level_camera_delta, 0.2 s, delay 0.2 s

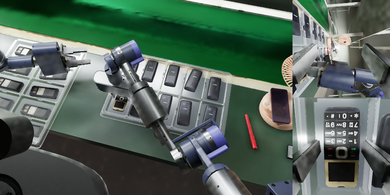R -91 1017 692, 4 96 26, 97 2 -25, 58. L -220 878 778, 99 -3 12, -2 -100 -8, 65. Camera 1040, 0 83 56, 100 0 0

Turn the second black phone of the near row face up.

R509478491501502502502 L502500498500500500499
